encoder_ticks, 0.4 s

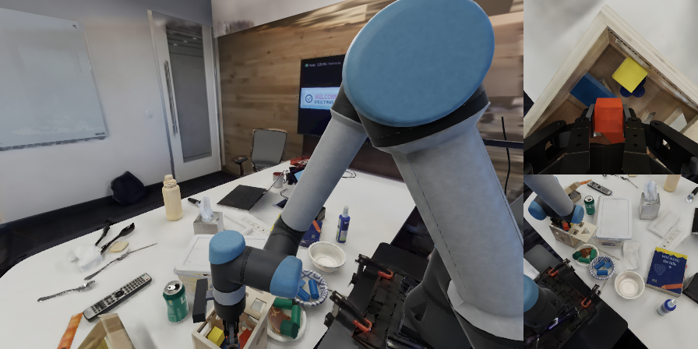R joints -158 -57 126 -159 -90 -29, 389 300 103, 0 0 -100, 78 -63 0, 27. Camera 100 526 684, 61 -71 -36, -75 -66 1
249,1397,3479,244,1023,1717,27

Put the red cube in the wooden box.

249,1397,3479,246,1023,1717,42
